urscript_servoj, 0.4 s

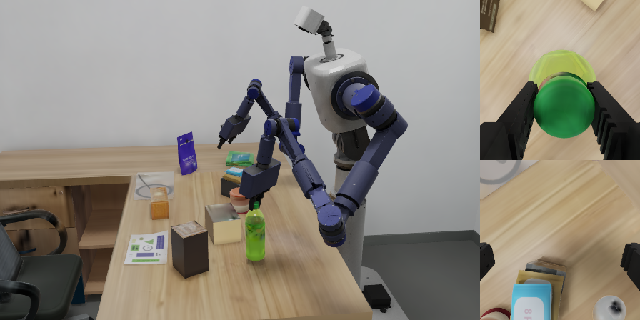R joints -69 99 76 -140 -36 119 25, 395 -326 224, 40 -31 -86, -61 -80 0, 81. L joints 28 58 -40 -126 -58 108 -25, 350 302 214, 14 -16 -98, -73 -69 1, 29. Camera 562 1773 913, -10 -93 -34, -99 11 0
servoj([-1.2066, 1.7260, 1.3297, -2.4471, -0.6223, 2.0842, 0.4331]) # right
rq_move(2) # right
servoj([0.4900, 1.0199, -0.6896, -2.1976, -1.0110, 1.8836, -0.4416]) # left
rq_move(164) # left

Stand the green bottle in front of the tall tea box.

rq_move(0) # right
servoj([0.4064, 1.0628, -0.6910, -1.9478, -0.9160, 1.8412, -0.6330]) # left
rq_move(255) # left
